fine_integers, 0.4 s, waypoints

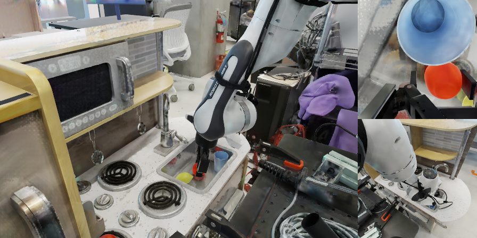R 582 -186 -52, 12 7 -99, -57 82 -1, 59. Camera 223 405 524, 53 -70 -48, -80 -61 0
58187,-18625,-5186,-8976,28685,474,5940

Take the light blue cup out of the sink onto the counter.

57855,-18419,-4810,-9059,28705,645,6029
